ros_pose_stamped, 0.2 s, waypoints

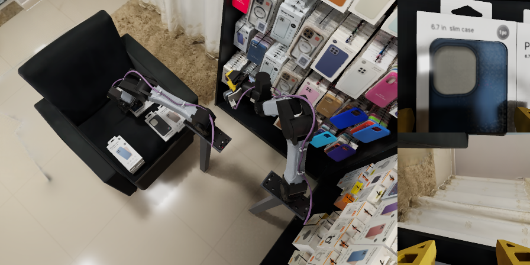R 226 277 374, -1 96 -29, -1 29 96, 44. L -62 707 31, 26 42 -87, 96 -9 25, 74. Camera -346 -40 1473, 26 22 -94, 65 -76 0
right_pose: {position: {x: 0.2264, y: 0.2773, z: 0.3742}, orientation: {x: 0.006, y: -0.802, z: -0.598, w: 0.001}}
right_gripper: {position: 0.0444}
left_pose: {position: {x: -0.0620, y: 0.7071, z: 0.0309}, orientation: {x: -0.694, y: -0.673, z: -0.246, w: 0.060}}
left_gripper: {position: 0.0738}

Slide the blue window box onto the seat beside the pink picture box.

right_pose: {position: {x: 0.2271, y: 0.2771, z: 0.3732}, orientation: {x: 0.008, y: -0.799, z: -0.601, w: -0.002}}
right_gripper: {position: 0.0455}
left_pose: {position: {x: -0.0543, y: 0.6970, z: 0.0263}, orientation: {x: -0.690, y: -0.682, z: -0.239, w: 0.042}}
left_gripper: {position: 0.0733}
